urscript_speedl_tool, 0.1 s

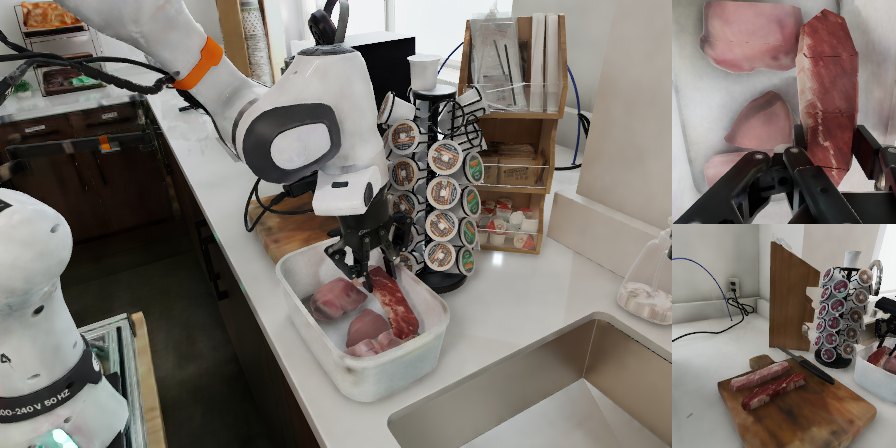R 33 420 553, 14 99 5, 88 -15 45, 40. Camera 512, -4 50 87, 100 8 0

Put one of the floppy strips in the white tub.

speedl(in_tool([-0.002, -0.006, 0.029, 0.00, 0.00, 0.00]), a=5)
rq_move(255)
